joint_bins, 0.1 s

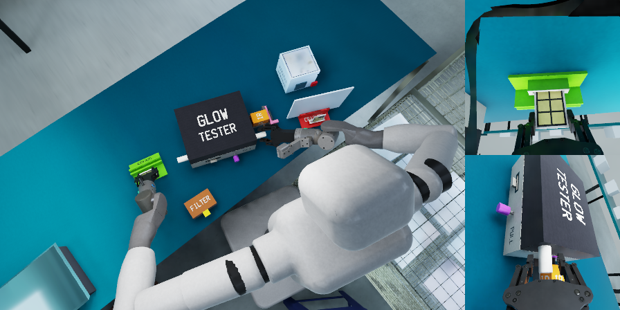R joints 21 53 -69 -103 -10 3 -1, 383 -49 111, 55 70 -45, 70 -9 71, 39. L joints -10 73 46 -94 95 -16 -19, 444 416 71, 62 0 -78, -2 100 -2, 49. Camera 64 237 1263, 24 -12 -96, -43 -90 1

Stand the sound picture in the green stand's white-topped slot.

128 128 128 128 128 128 128 142 128 127 128 129 128 128 128 136
